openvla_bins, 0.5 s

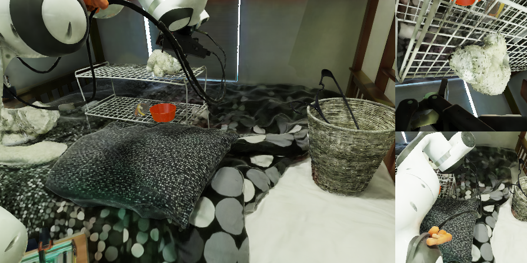R -91 -303 987, -27 29 92, -96 -16 -23, 88. Camera 617, -5 -88 -47

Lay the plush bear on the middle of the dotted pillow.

140 129 129 126 122 130 255
